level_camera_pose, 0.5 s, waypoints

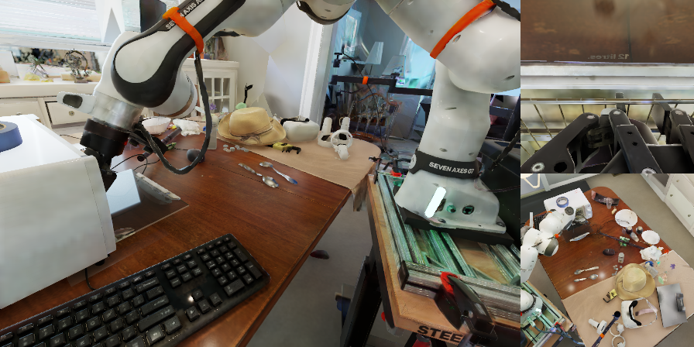R -335 288 427, -30 88 -37, 77 0 -64, 31. Camera 356, 3 42 91, 100 -8 0
R416572357470588463577500436031

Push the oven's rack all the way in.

R425567368469588463577500436031
